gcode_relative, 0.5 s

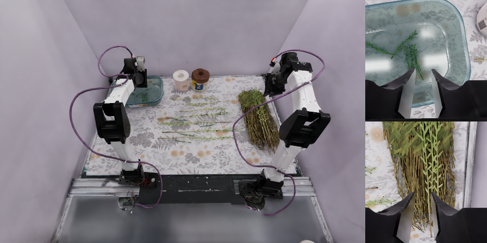R 456 -344 188, 46 0 -89, 0 -100 0, 25. L 510 351 165, 77 2 -64, 3 -100 0, 25. Camera -145 41 850, 51 7 -86, 9 -100 -3

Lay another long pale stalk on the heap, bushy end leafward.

T1 G91 G1 X-45.4 Y55.0 Z11.6 A-0.2 B-2.2 C-4.6 S25.6
T2 G91 G1 X-82.8 Y-119.1 Z-1.0 A-1.1 B-1.7 C-31.1 S25.9
